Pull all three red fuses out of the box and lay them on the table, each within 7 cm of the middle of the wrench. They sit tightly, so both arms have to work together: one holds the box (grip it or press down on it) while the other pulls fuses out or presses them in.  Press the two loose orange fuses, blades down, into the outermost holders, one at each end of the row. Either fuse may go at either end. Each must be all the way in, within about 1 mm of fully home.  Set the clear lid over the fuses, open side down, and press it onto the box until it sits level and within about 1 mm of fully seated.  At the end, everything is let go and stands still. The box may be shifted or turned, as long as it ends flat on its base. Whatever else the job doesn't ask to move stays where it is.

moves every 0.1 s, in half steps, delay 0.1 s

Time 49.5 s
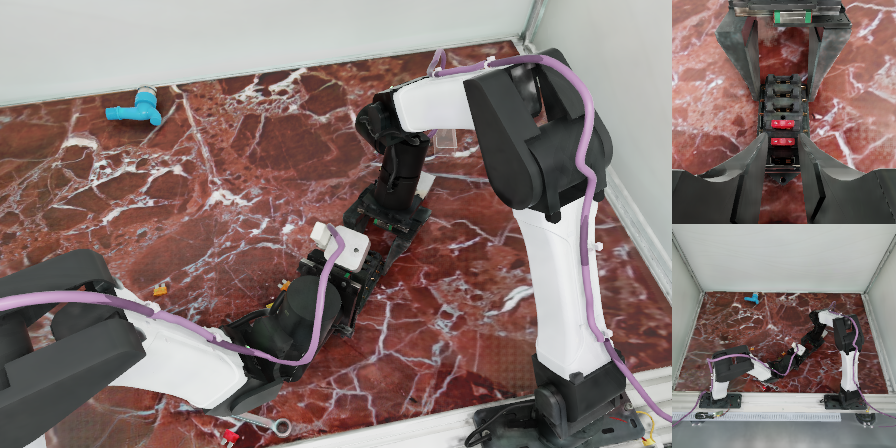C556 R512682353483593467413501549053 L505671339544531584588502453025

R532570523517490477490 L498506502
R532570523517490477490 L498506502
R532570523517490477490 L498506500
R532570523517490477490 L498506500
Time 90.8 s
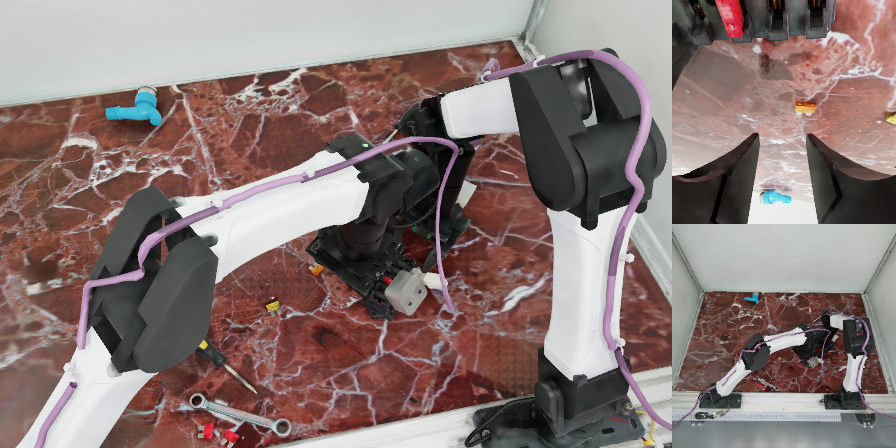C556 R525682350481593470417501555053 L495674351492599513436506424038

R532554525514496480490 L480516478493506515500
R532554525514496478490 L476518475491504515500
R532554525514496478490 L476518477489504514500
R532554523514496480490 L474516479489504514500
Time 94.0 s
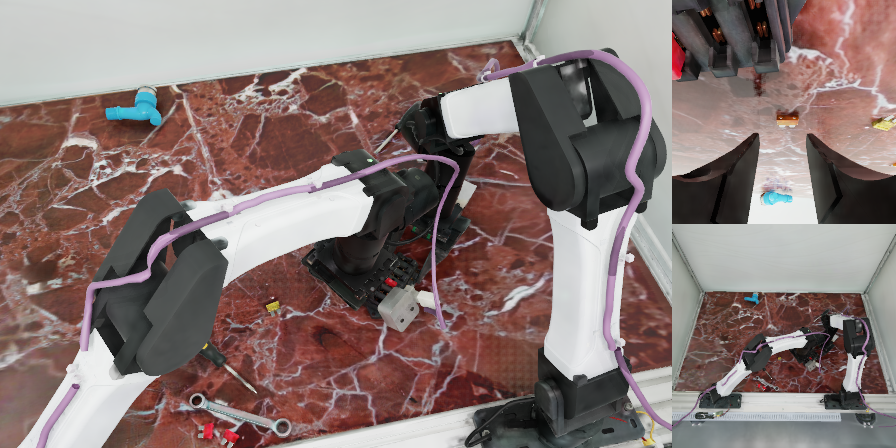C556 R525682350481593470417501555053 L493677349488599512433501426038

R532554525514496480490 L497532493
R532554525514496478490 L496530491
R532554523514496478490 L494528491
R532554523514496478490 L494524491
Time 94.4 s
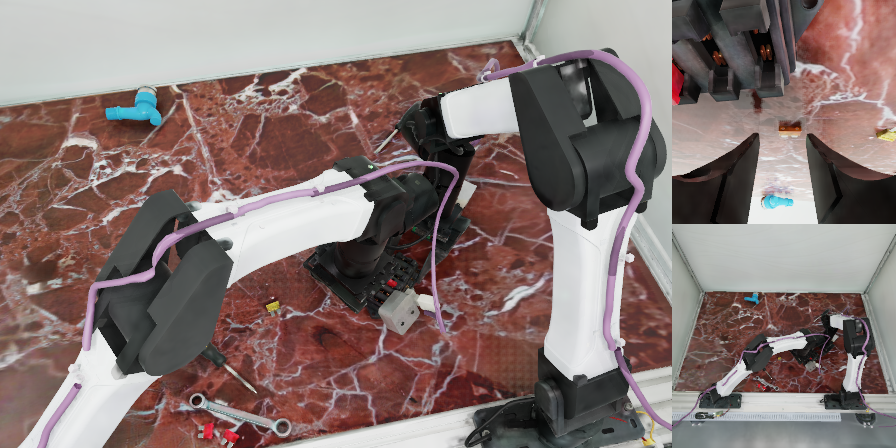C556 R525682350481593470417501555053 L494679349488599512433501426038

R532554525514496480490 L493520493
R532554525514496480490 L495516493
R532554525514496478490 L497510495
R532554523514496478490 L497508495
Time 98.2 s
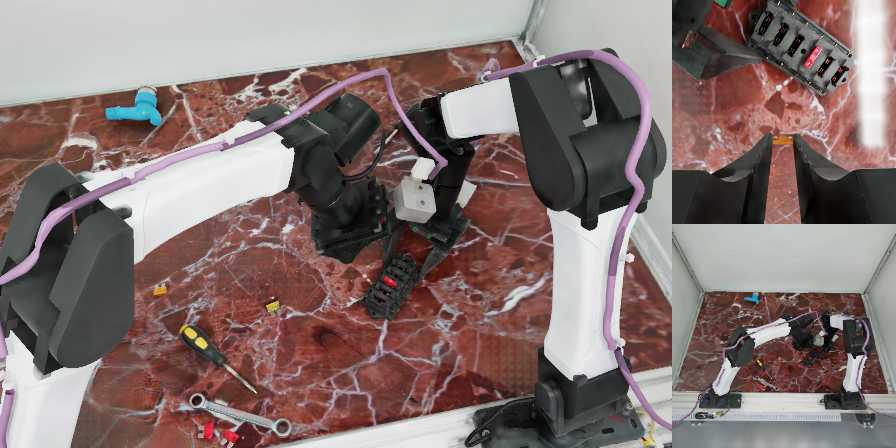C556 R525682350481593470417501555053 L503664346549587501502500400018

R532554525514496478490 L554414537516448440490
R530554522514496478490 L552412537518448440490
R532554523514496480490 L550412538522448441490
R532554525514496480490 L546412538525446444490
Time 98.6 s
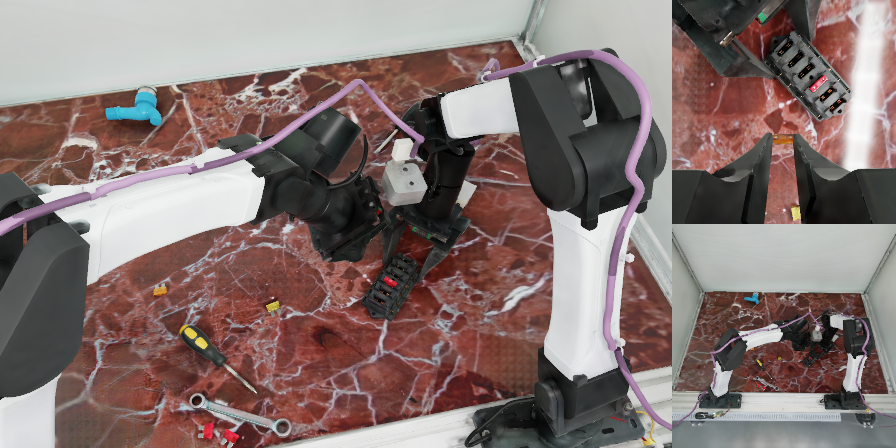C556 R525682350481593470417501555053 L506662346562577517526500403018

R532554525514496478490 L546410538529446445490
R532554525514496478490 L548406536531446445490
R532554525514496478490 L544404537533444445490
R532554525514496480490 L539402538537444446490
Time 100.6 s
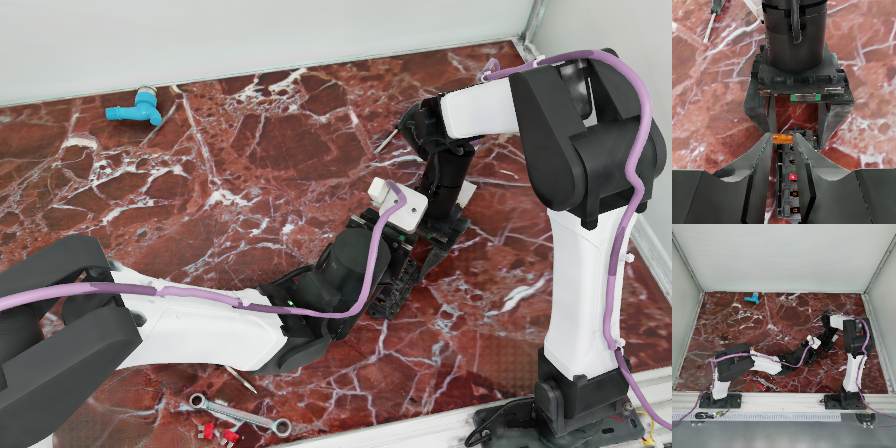C556 R525682350481593470417501555053 L520658347550528582584508446018

R532554525514496478490 L528460514506500481490
R532554523514496478490 L526458513506498481490
R532554523514496478490 L524456513506498481490
R532554525514496480490 L524454513506498481490
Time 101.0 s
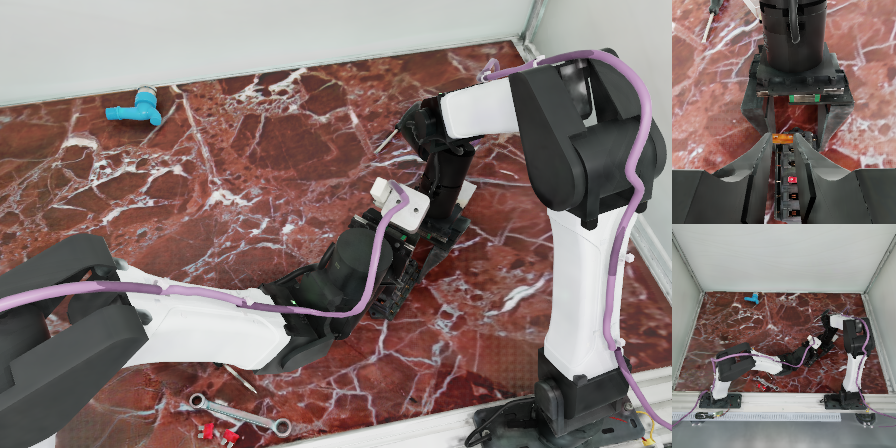C556 R525682350481593470417501555053 L520659347550528582584508446018

R532554525514496478490 L526454513506498481490
R532554525514496478490 L522458512505498483490
R532554525514496478490 L515470507505498487490
R532554525514496480490 L506488501503500494490
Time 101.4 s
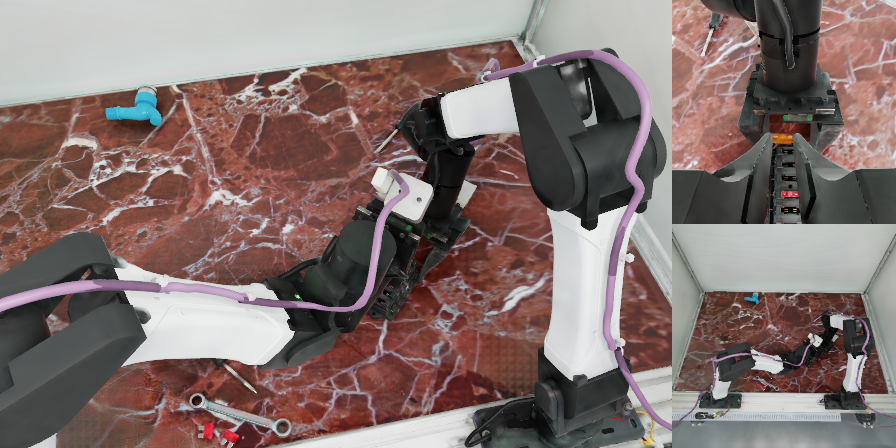C556 R525682350481593470417501555053 L523654349551522583585503447018

R532554525514496480490
R532554525514496478490
R532554523514496478490 L498506500
R532554523514496480490 L498506500
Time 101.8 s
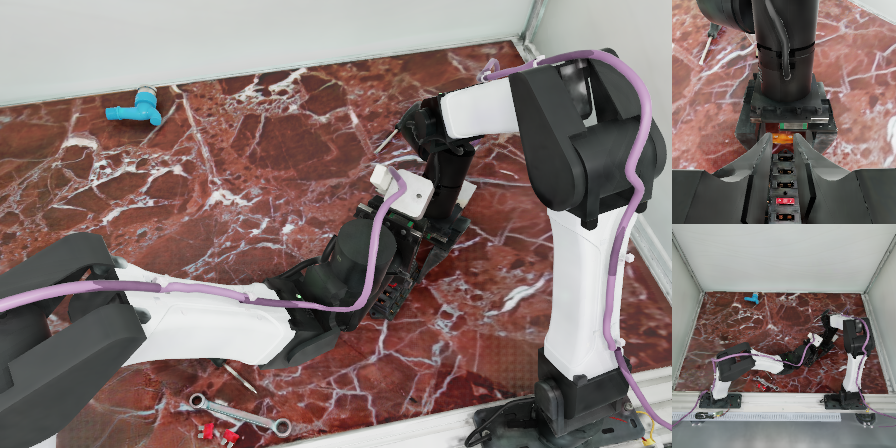C556 R525682350481593470417501555053 L524653349552521583585502447018

R532554525514496480490 L498506500
R532554525514496478490 L498504500
R532554525514496478490
R532554525514496478490
R532554525514496480490
R532554525514496480490
R532554525514496478490
R532554523514496478490
R532554523514496478490
R532554525514496480490
R532554525514496480490
R532554525514496478490
R532554523514496478490 L502514500500500498490
R532554525514496480490 L507526504501500496490
R532554525514496478490 L509542504
R532554525514496478490 L510548502
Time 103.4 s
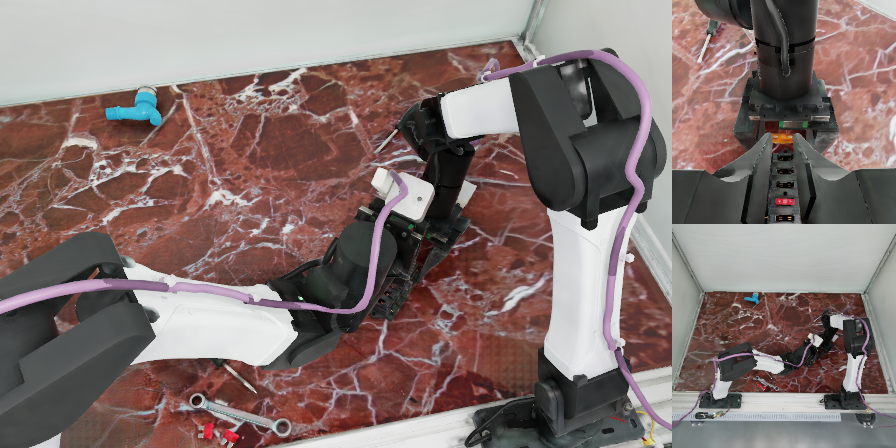C556 R525682350481593470417501555053 L524655349552521583585502447018

R532554525514496478490 L508534502
R532554525514496480490 L506522501503500494490
R532554525514496480490 L504514501503500494490
R532554523514496478490 L502512500
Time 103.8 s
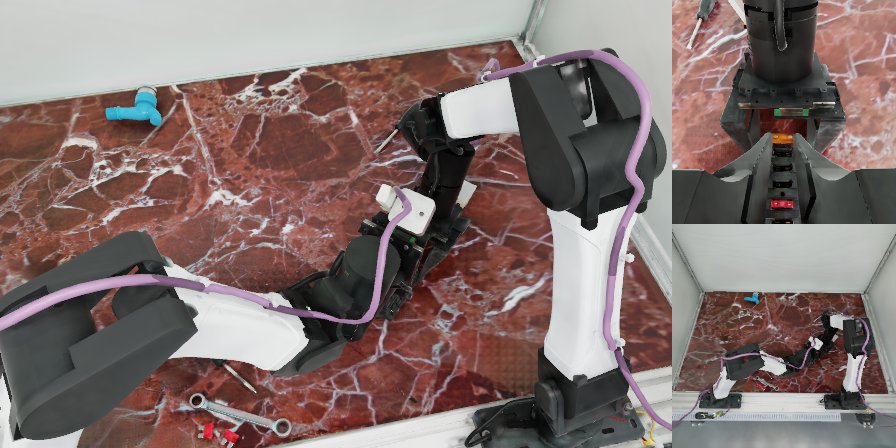C556 R525682350481593470417501555053 L525662349552522583585503447018

R532554523514496478490 L500516498
R532554525514496478490 L498516498
R532554525514496478490 L498518498
R532554525514496478490 L496520497500500500490
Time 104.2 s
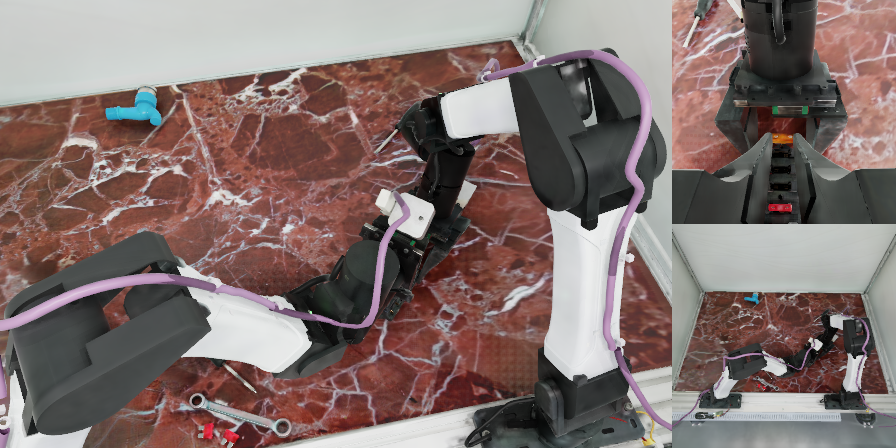C556 R525682350481593470417501555053 L525664350552521583585502447018

R532554525514496480490 L496518497
R532554525514496480490 L496512497
R532554525514496478490 L496508497
R532554523514496478490 L496506497
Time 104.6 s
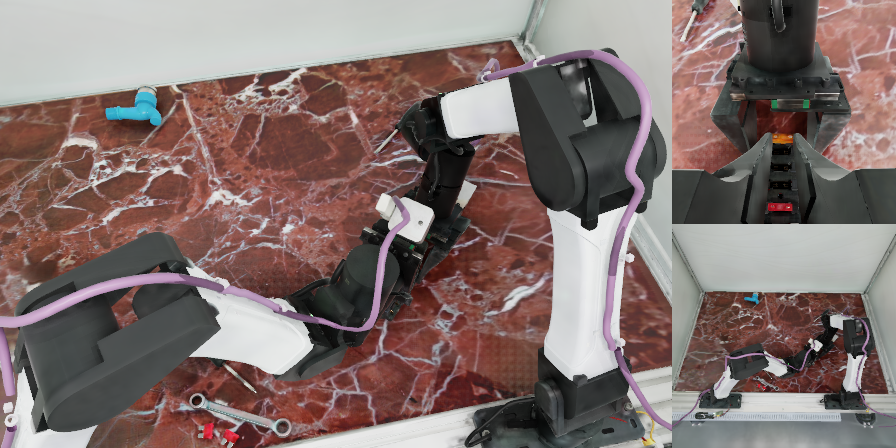C556 R525682350481593470417501555053 L525666350552522583585503447018

R532554523514496478490 L496506497
R532554525514496478490 L496506497
R532554525514496480490
R532554525514496480490
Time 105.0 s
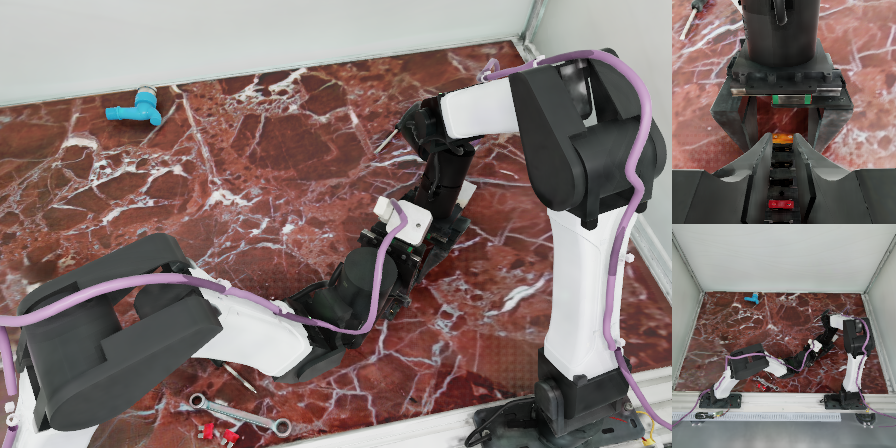C556 R525682350481593470417501555053 L525667349552522583585502447018

R532554523514496478490
R532554523514496478490
R532554525514496478490
R532554525514496478490
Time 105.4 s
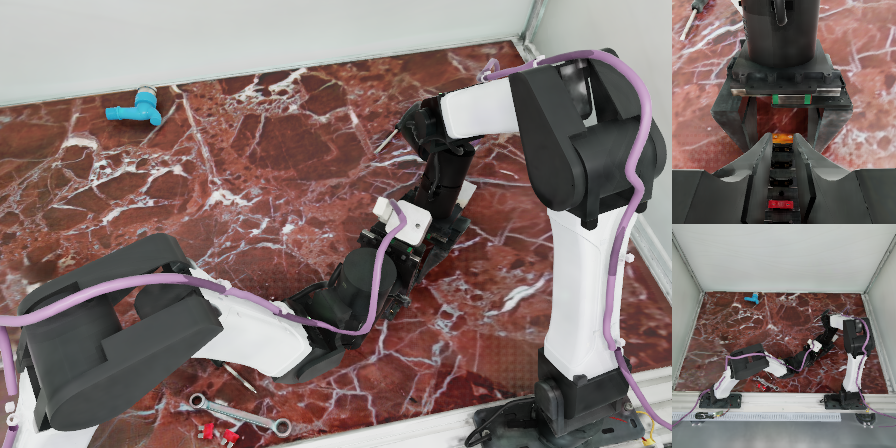C556 R525682350481593470417501555053 L525667349552521583585502447018

R532554525514496480490 L500500502
R532554525514496480490 L499500504
R532554525514496478490 L499500504
R532554525514496478490 L499500504
R532554525514496480490
R532554525514496478490 L499500504
R532554523514496478490
R532554525514496478490
R532554525514496478490
R532554525514496480490
R532554525514496480490 L502500502
R532554525514496478490 L499500504
R532554525514496478490
R532554525514496478490 L499498504
R532554525514496478490 L499498504
R532554525514496480490 L499498504
R532554525514496478490 L499498504
R532554525514496478490 L499498504
R532554525514496478490 L499498504
R532554525514496478490
R532554525514496480490
R532554525514496480490
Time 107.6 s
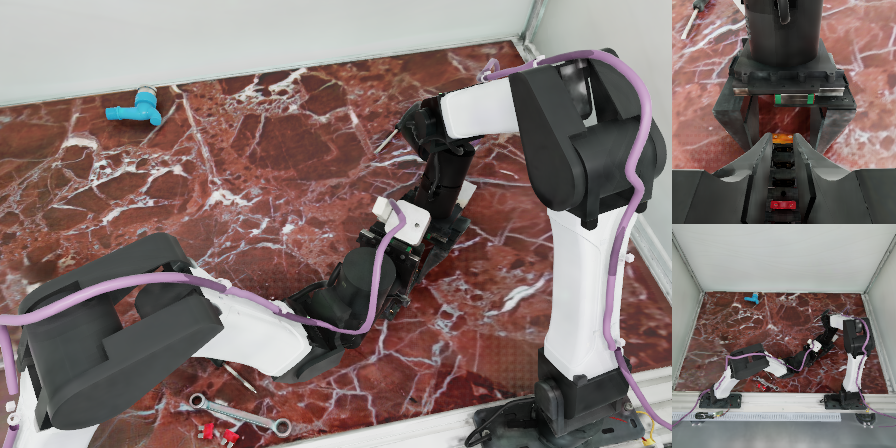C556 R525682350481593470417501555053 L525668350551521583585503447018

R532554525514496478490
R532554523514496478490
R532554525514496480490
R532554525514496480490 L505498497
R532554525514496478490 L507500493
R530554522514496478490 L506504491498502502490
R532554525514496478490 L502510490495502505490
R532554525514496478490 L498516489495502507490
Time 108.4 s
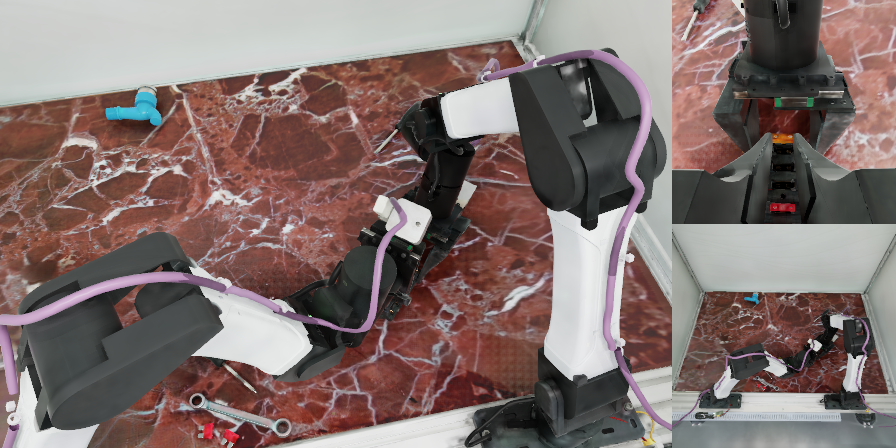C556 R525682350481593470417501555053 L525668350551522583585503447018

R532554525514496480490 L498518489495502507490
R532554525514496480490 L500516490495502507490
R532554525514496478490 L498516489495502507490
R532554523514496478490 L496520487494502509490
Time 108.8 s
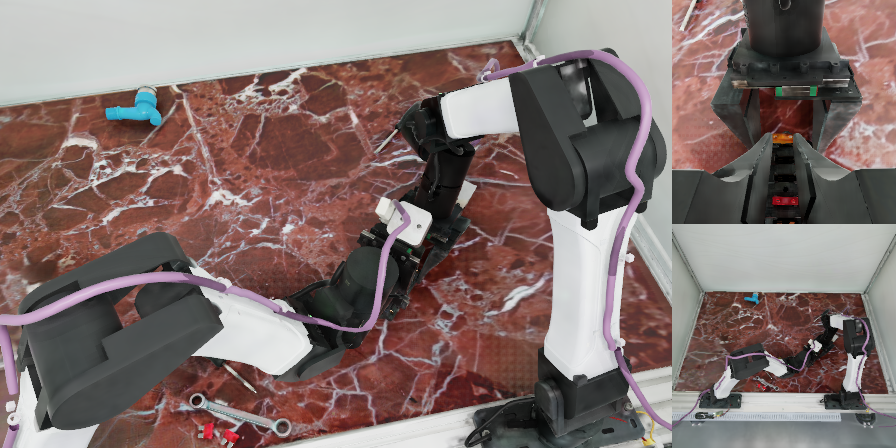C556 R525682350481593470417501555053 L524670349551525583585505447018

R532554525514496478490 L495524485492502511490
R532554525514496480490 L491530484491502513490
R532554525514496478490 L487536483489502516490
R532554525514496478490 L487536483491502515490
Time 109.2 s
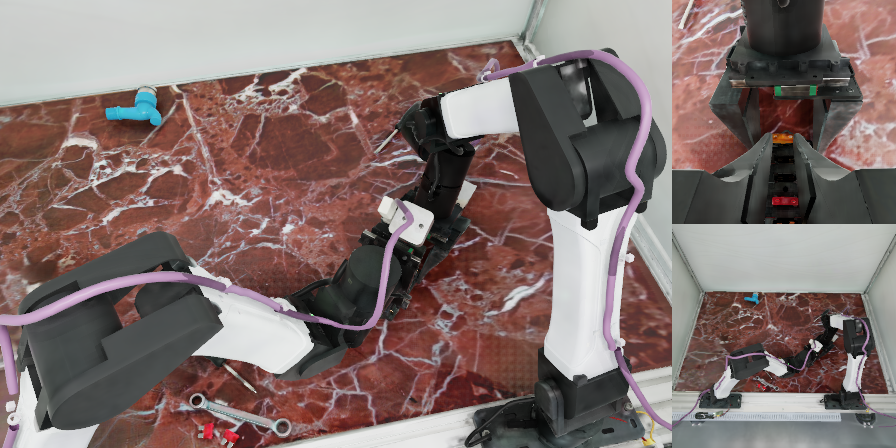C556 R525682350481593470417501555053 L524670349550526582584505447018

R532554525514496478490 L487534481491502513490
R532554525514496480490 L496514487497502504490
R532554525514496480490 L504496493501502496490
R532554525514496478490 L502496492501502496514
R532554523514496478490 L502496492501502496513
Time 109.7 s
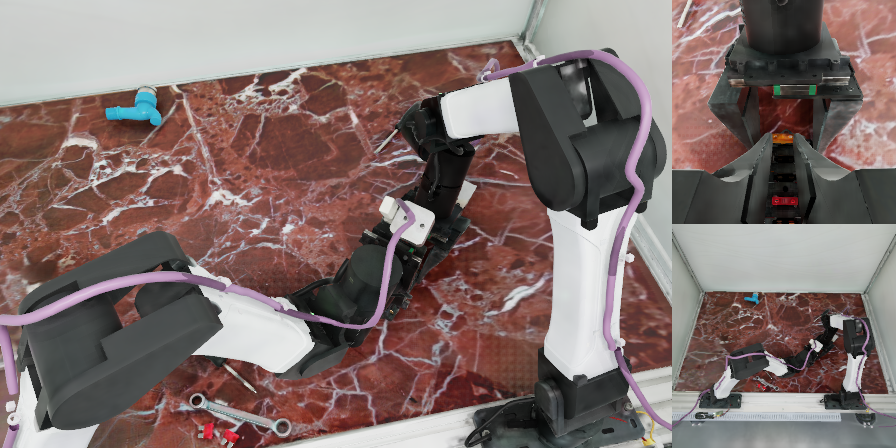C556 R525682350481593470417501555053 L524670349550527582584505447018

R532554525514496478490 L504498491501502496512
R532554525514496478490 L502498490
R532554525514496478490 L502496492
R532554525514496478490 L502498492
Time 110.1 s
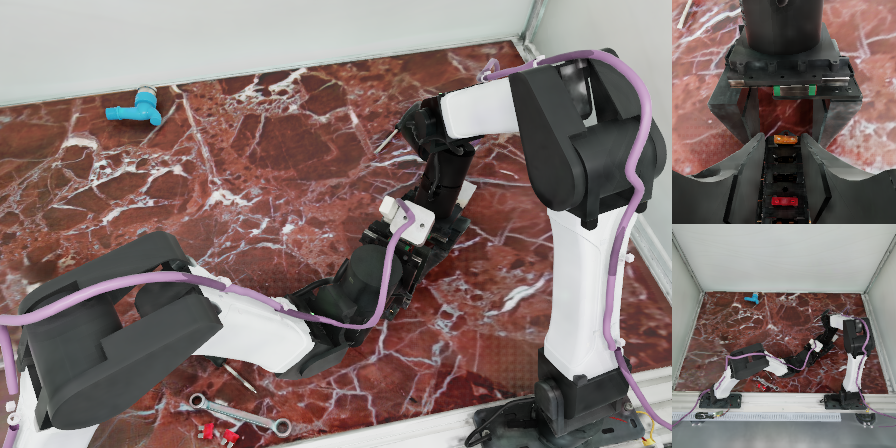C556 R525682350481593470417501555053 L524670349550527582584505447030

R532554525514496478490 L499500494
R532554525514496480490 L503488496504500493500
R532554525514496478490 L508474502507500487500
R532554525514496478490 L513460505510500482500
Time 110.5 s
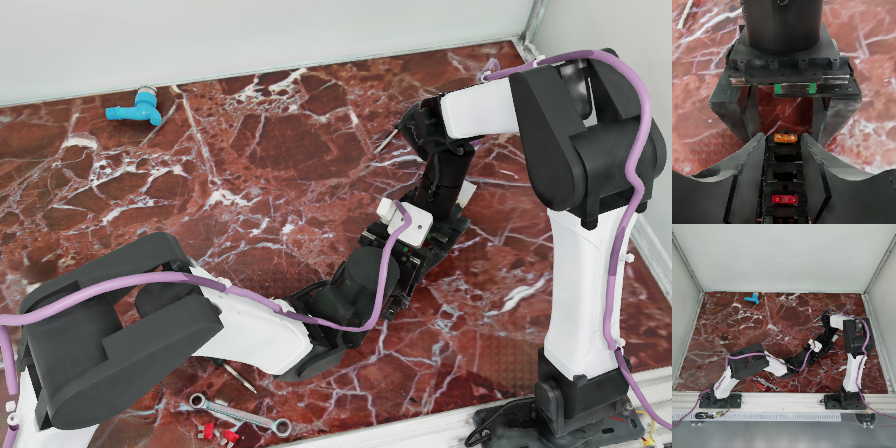C556 R525682350481593470417501555053 L524669349551525582584504446030

R532554525514496478490 L517452507512500480500
R532554525514496478490 L513462505509500485500
R532554525514496478490 L508476502506500491500
R532554525514496478490 L506486501503500494471
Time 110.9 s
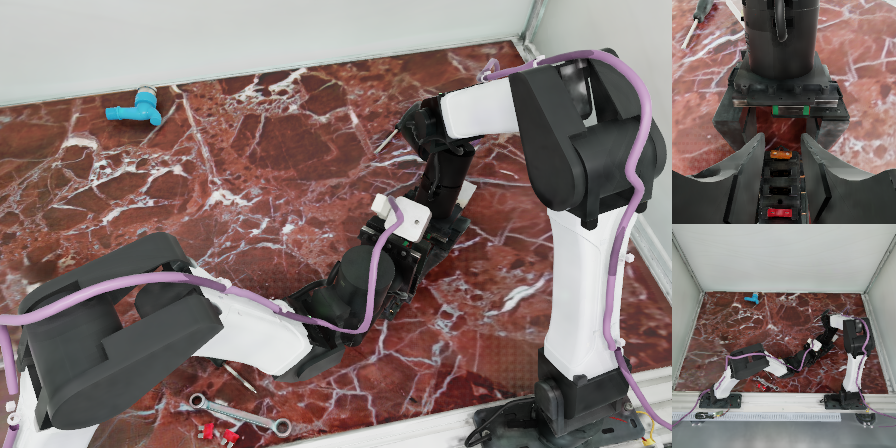C556 R525682350481593470417501555053 L526665350553517583585501447030

R532554525514496478490 L504490499501500496471
R532554525514496480490 L502494498500500498481
R532554525514496480490 L502496498
R532554525514496478490 L502496498
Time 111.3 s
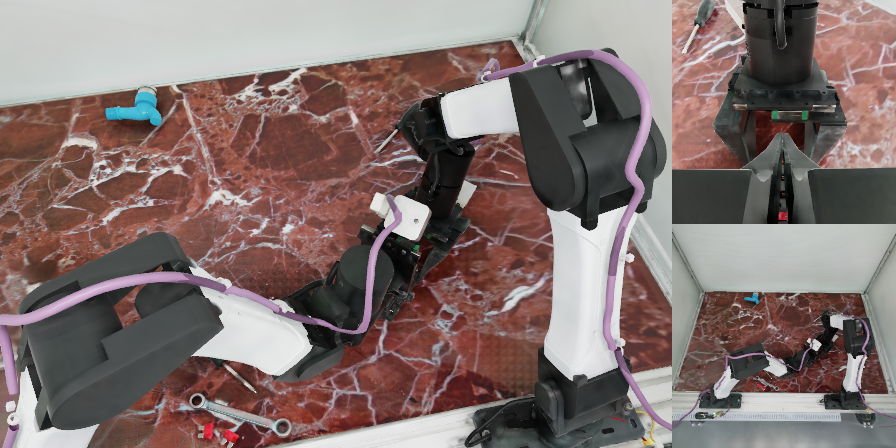C556 R525682350481593470417501555053 L526664350553516583584500446000

R532554525514496478490 L502496498
R532554525514496478490 L502506500500500502500
R532554525514496480490 L500516502497500504500
R532554523514496478490 L497526506497500506500
R532554525514496478490 L496536507496500507500
R532554525514496478490 L496544509496500509500
R532554525514496478490 L494546511494500509500
R532554523514496478490 L491554504491500513500
R532554525514496478490 L485560501490500518500
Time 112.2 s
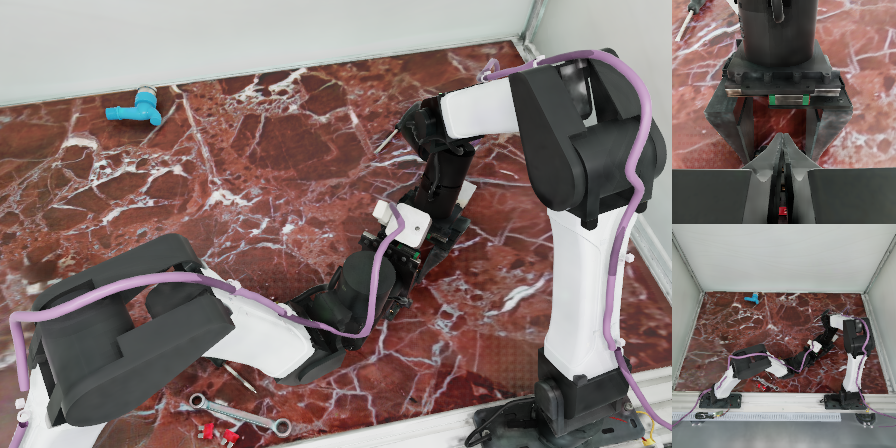C556 R525682350481593470417501555053 L526669350553520583584501446000

R532554525514496478490 L485552501491500517500
R532554525514496480490 L480564498488500520500
R532554525514496478490 L476576495485500524500
R532554525514496478490 L473586493482500527500
R532554525514496478490 L473588493482500527500
R532554523514496478490 L469594490482500529500
R532554525514496478490 L465600489479500533500
R532554523514496478490 L464606487479500533500
R532554525514496480490 L462610486479500535500
R532554525514496478490 L460616484477500536500
R532554525514496478490 L456620483476500538500
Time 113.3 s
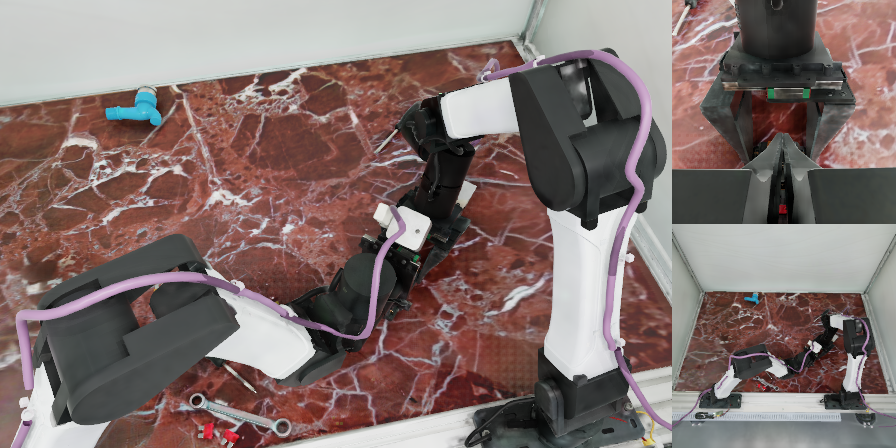C556 R525682350481593470417501555053 L526670350553520582584502446000

R532554525514496478490 L455622481476500540500
R532554525514496478490 L455622481476500540500
R532554525514496480490 L455620481476500540500
R532554525514496478490 L457618481476500538500
R532554525514496478490 L457618481476500538500
R532554525514496478490 L457618481476500538500
R532554525514496480490 L457618481476500538500
R532554525514496478490 L457618481476500538500
R532554525514496478490 L457618481476500538500
R532554525514496478490 L468588488482500529500
R532554525514496480490 L477558491488500520500
R532554525514496478490 L489528496494500511500
R532554525514496478490 L498500500498500502500
R532554525514496478490 L491488492495498507500
R532554525514496478490 L482476488489498512500
R532554525514496478490 L472476478487498514527
R532554525514496480490 L467476469486496511527
R532554525514496478490 L468486465486496509523
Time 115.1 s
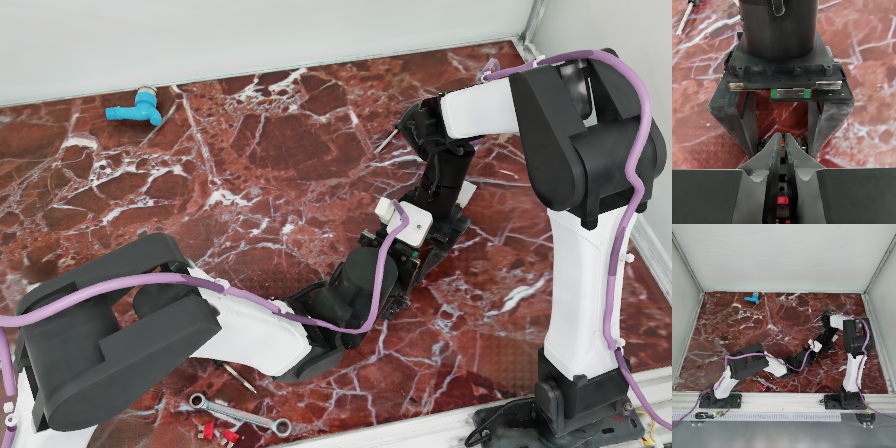C556 R525682350481593470417501555053 L524666348552524582584503446026

R532554525514496478490 L470500468486496509500
R532554525514496478490 L470506474488496508500
R532554525514496478490 L474504485491496506500
R532554525514496480490 L478498488493496505500
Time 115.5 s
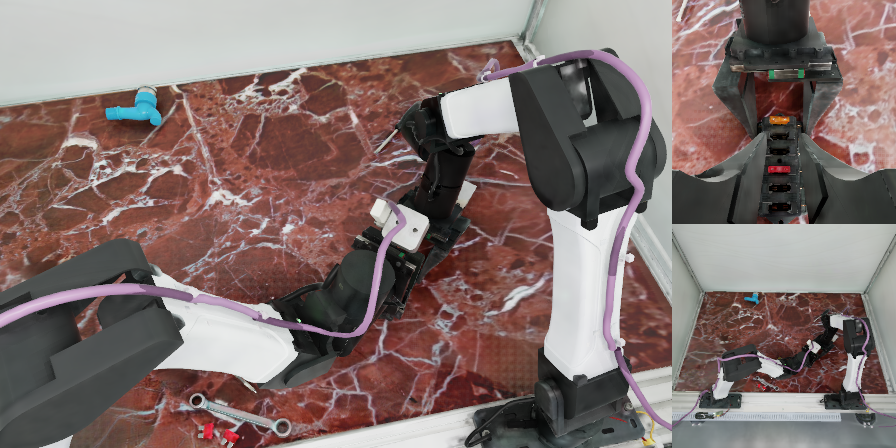C556 R525682350481593470417501555053 L522666343552530580583503445027

R532554525514496478490 L480494488495496503500
R532554525514496478490 L481492484
R532554525514496478490 L482492486
R532554525514496478490 L487494491
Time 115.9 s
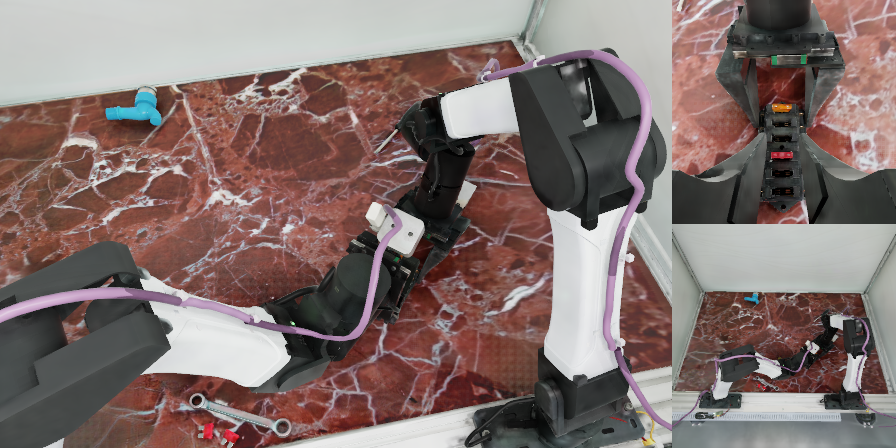C556 R525682350481593470417501555053 L520667341552532579583503444027

R532554525514496478490 L488496498
R532554525514496478490 L487496502
R532554525514496478490 L487496502
R532554525514496478490 L487496502
R532554525514496478490 L487496502
R532554525514496480490 L489496502
R532554525514496478490 L489494502
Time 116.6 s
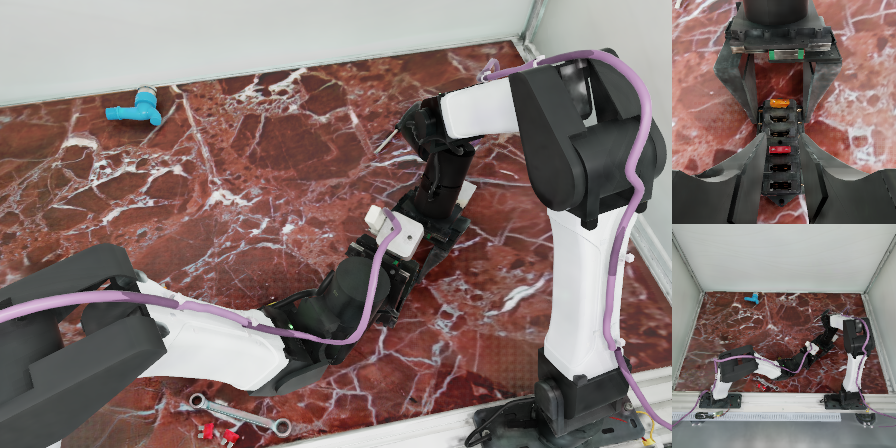C556 R525682350481593470417501555053 L520667340552532579583503444027

R532554525514496478490 L493494503
R532554525514496478490 L496496501
R532554525514496478490
R532554525514496480490 L498504500
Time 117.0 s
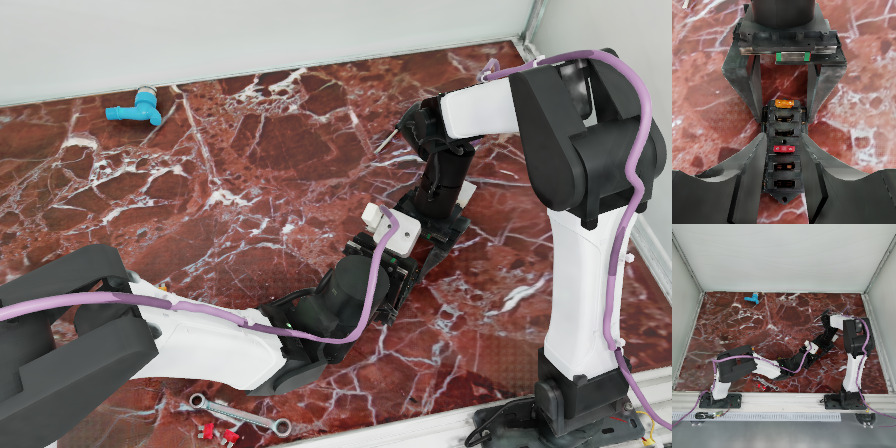C556 R525682350481593470417501555053 L519666341550532580584503446027

R532554525514496480490
R532554525514496478490
R532554525514496478490
R532554525514496478490
R532554525514496478490 L502508502500502498500
R532554525514496478490 L506514503501502496500
R532554525514496478490 L506520503
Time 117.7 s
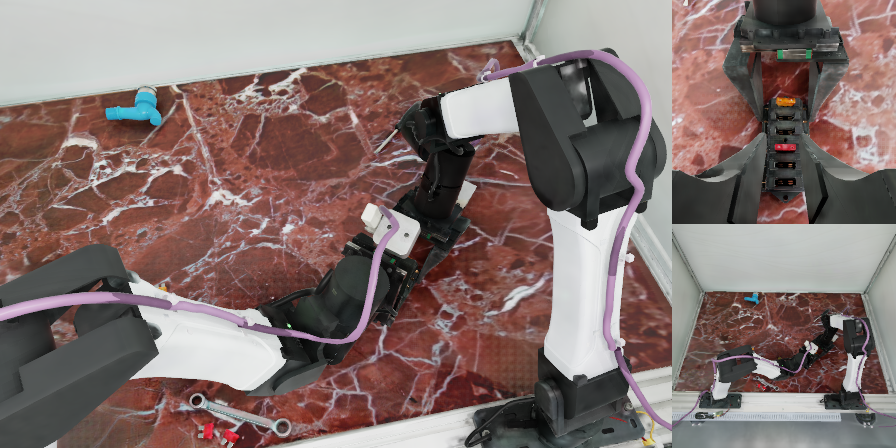C556 R525682350481593470417501555053 L518666340550533580584503446027

R532554525514496478490 L507526504
R532554525514496478490 L506534501
R532554525514496478490 L502542500498502502500
R532554525514496478490 L497548495495502507500
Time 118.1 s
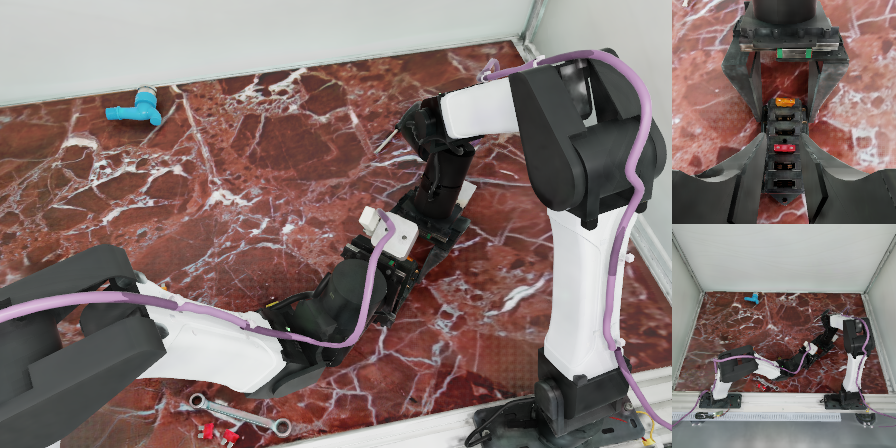C556 R525682350481593470417501555053 L518668340550532580584502446027

R532554525514496478490 L493552493494502511500
R532554525514496480490 L495546493494502509500
R532554525514496478490 L495544495494502509500
R532554525514496478490 L496538497495502507500
